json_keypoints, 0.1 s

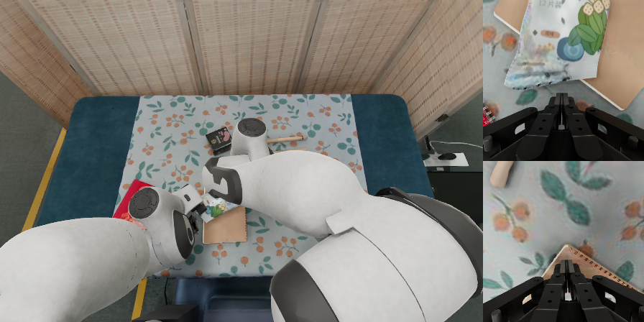R 485 -16 39, -8 11 -99, -80 -60 0, 1. L 360 147 37, 8 -11 -99, -80 -60 0, 1. Camera 194 -26 878, 41 0 -91, -3 -100 -1
{"right": {"points": [494.6, -29.8, 158.3, 493.2, -9.8, 39.5, 476.0, -22.7, 39.5]}, "left": {"points": [350.1, 160.6, 156.2, 351.2, 140.9, 37.3, 368.3, 153.6, 37.3]}}

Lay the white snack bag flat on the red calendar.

{"right": {"points": [496.0, -29.4, 156.9, 493.9, -9.9, 38.1, 477.8, -22.0, 38.1]}, "left": {"points": [350.5, 160.1, 155.0, 352.1, 141.0, 36.2, 368.3, 153.1, 36.1]}}
